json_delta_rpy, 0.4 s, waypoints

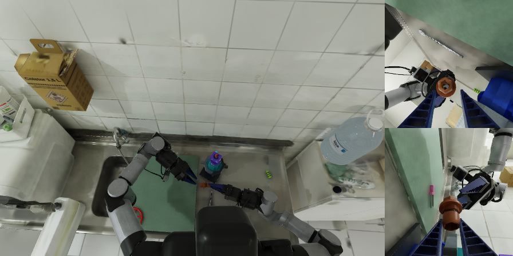R 312 -31 95, 30 95 -9, 4 9 100, 26. L 337 46 103, -50 -67 -56, 82 -14 -56, 38. Camera 58 50 1170, 48 0 -88, -2 -100 -1

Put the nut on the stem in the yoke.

{"right": {"position": {"x": -0.4, "y": 3.2, "z": -3.9}, "rotation": {"roll": 1.1, "pitch": 0.5, "yaw": -2.5}, "grip": 0.00}, "left": {"position": {"x": 0.1, "y": 0.0, "z": 0.0}, "rotation": {"roll": 0.0, "pitch": -0.1, "yaw": 0.0}, "grip": 0.36}}
